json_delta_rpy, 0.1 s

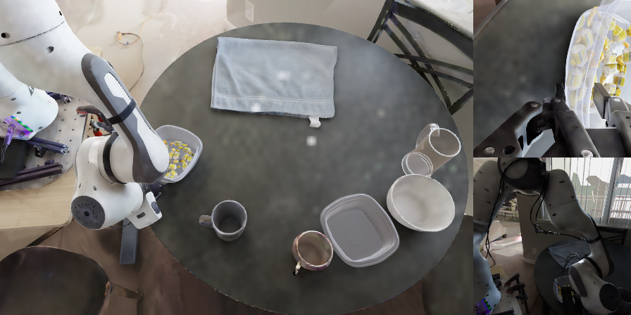R 401 -221 32, 22 54 -81, 32 74 58, 36. Camera 586 -590 849, 3 45 -89, 100 -7 0

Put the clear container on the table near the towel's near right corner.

{"arm": {"grip": 0.39}}
